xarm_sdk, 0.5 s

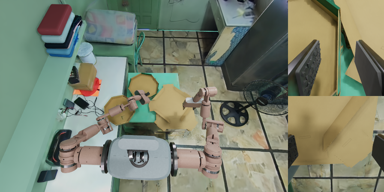R 424 -414 191, 1 -1 -100, 0 -100 1, 82. L 577 -59 112, 46 -50 -74, -81 -58 -10, 36. Camera -15 -29 1345, 43 2 -90, 3 -100 0
right.set_servo_cartesian([424.4, -414.5, 191.3, 179.6, -0.4, 0.1])
right.set_gripper_position(847)
left.set_servo_cartesian([576.9, -58.6, 112.4, -171.9, -42.0, -59.7])
left.set_gripper_position(370)

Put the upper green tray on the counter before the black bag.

right.set_servo_cartesian([425.9, -414.2, 193.5, 179.6, -0.4, 0.1])
right.set_gripper_position(845)
left.set_servo_cartesian([588.2, -71.3, 91.1, -171.7, -42.1, -59.9])
left.set_gripper_position(358)
